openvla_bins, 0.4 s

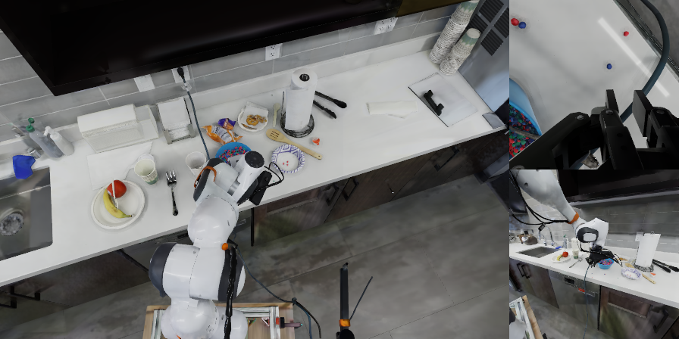R -91 98 1380, -26 38 89, -41 79 -46, 20. Camera 1360, 0 -47 -88

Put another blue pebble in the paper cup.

124 138 145 132 116 113 59
